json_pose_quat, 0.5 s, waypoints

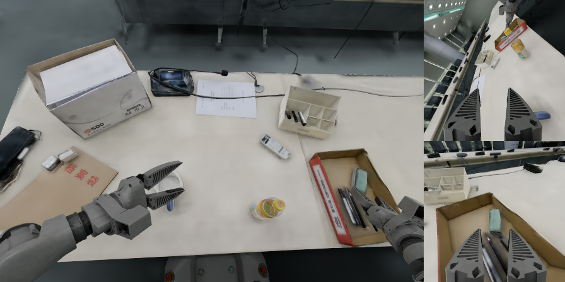R 434 -558 66, 62 -33 -71, -48 -88 0, 79. L 501 130 210, 48 -71 -52, -73 0 -68, 80. Camera 365 63 760, 42 -7 -91, -6 -100 5
{"right": {"position": [0.434, -0.558, 0.066], "rotation": [0.093, 0.897, -0.227, 0.367], "gripper": 0.079}, "left": {"position": [0.501, 0.130, 0.210], "rotation": [0.013, 0.509, -0.708, 0.490], "gripper": 0.080}}

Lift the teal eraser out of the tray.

{"right": {"position": [0.466, -0.580, 0.027], "rotation": [0.088, 0.901, -0.215, 0.368]}}
